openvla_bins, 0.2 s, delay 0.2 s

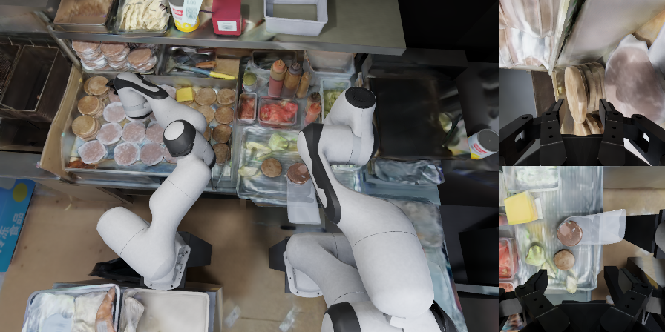R 243 -48 928, -3 33 94, -5 94 -33, 85. L -635 -359 1274, -86 -26 43, 28 47 84, 42. Camera 1313, 2 -33 -94

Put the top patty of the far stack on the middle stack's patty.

128 128 128 128 128 128 255 128 128 128 128 130 129 125
